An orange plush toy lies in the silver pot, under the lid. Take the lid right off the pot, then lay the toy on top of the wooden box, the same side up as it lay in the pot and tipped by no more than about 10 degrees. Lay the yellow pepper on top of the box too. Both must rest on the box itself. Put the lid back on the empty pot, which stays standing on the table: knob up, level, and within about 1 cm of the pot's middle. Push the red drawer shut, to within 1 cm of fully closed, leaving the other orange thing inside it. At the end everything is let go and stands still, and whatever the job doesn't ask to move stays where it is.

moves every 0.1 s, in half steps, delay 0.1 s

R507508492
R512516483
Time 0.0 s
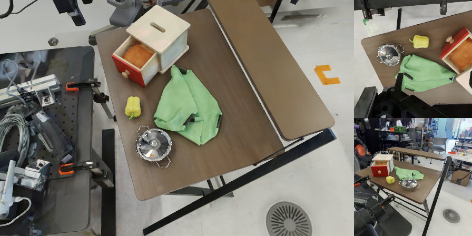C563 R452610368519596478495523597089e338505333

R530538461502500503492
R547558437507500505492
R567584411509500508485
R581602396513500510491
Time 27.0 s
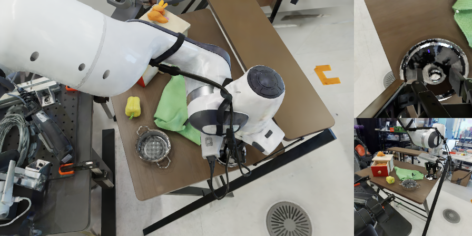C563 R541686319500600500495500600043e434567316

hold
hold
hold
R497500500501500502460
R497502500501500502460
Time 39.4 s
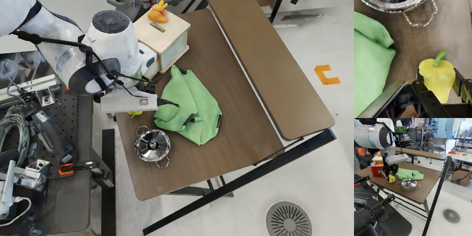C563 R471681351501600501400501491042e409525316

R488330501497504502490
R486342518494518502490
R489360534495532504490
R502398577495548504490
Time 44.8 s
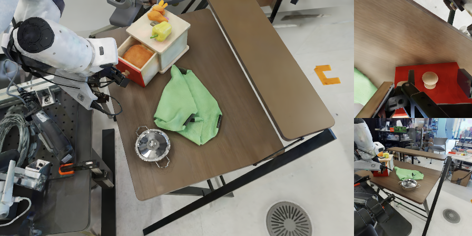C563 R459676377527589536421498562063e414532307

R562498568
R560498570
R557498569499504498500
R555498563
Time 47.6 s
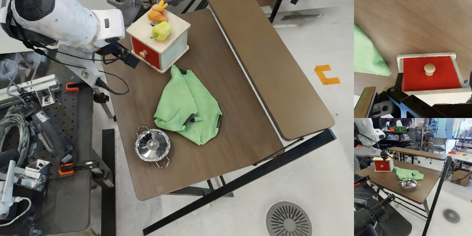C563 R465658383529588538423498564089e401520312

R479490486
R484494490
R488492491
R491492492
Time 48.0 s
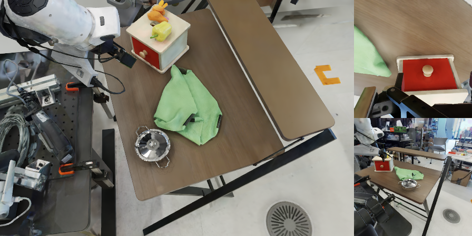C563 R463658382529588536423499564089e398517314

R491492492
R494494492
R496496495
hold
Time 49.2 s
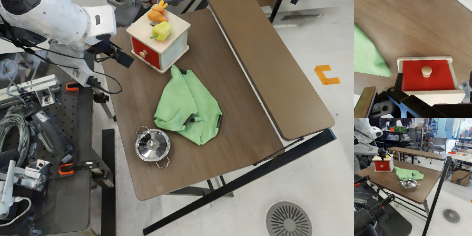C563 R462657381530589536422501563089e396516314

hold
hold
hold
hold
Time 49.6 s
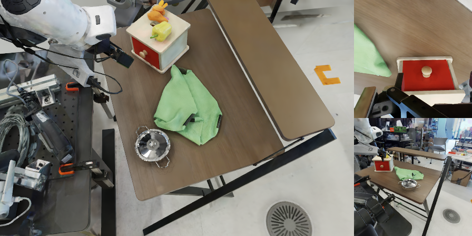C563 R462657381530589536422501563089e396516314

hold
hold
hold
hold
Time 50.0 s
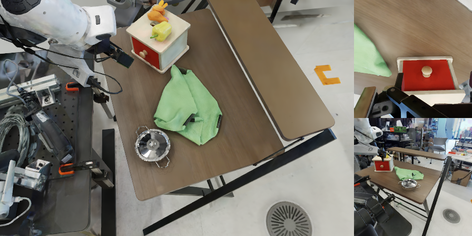C563 R462657381530589536422501563089e396516314

done
